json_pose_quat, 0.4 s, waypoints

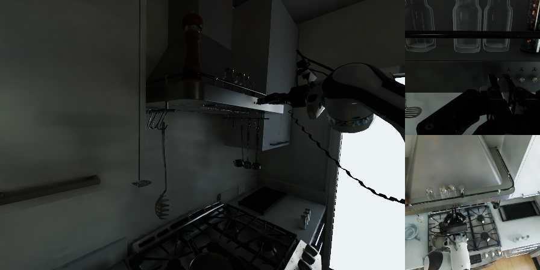R 468 177 780, 95 31 -5, 31 -95 0, 13. Camera -15 687 691, 89 -46 -8, -45 -89 3
{"arm": {"position": [0.468, 0.177, 0.780], "rotation": [0.110, -0.715, -0.114, -0.681], "gripper": 0.013}}

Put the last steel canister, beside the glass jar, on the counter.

{"arm": {"position": [0.470, 0.130, 0.839], "rotation": [0.106, -0.735, -0.118, -0.660], "gripper": 0.042}}
